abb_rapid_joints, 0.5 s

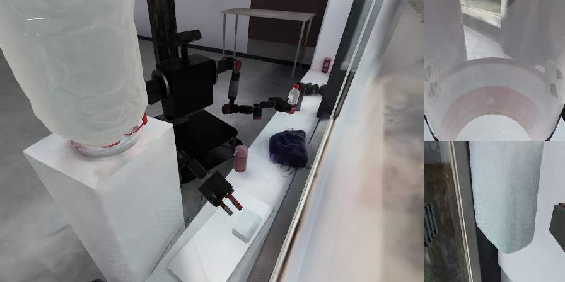R joints 148 -92 -70 -55 10 56 58, 748 -312 480, 85 18 -50, -49 -10 -87, 70. L joints -91 -98 106 -110 87 91 -66, 396 598 498, 28 94 -17, 96 -29 0, 61. Camera 1113 -736 1239, -61 51 -60, 64 76 0
T_ROB_R: MoveAbsJ [147.8,-91.7,-69.9,-54.6,10.3,56.3,58.1], vmax, fine, tool0;
T_ROB_R: g_MoveTo 70.0;
T_ROB_L: MoveAbsJ [-91.4,-97.8,106.5,-110.4,87.5,90.9,-66.1], vmax, fine, tool0;
T_ROB_L: g_MoveTo 61.3;

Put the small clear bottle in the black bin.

T_ROB_R: g_MoveTo 69.1;
T_ROB_L: MoveAbsJ [-89.9,-98.1,111.8,-109.7,94.5,83.8,-58.4], vmax, fine, tool0;
T_ROB_L: g_MoveTo 45.8;
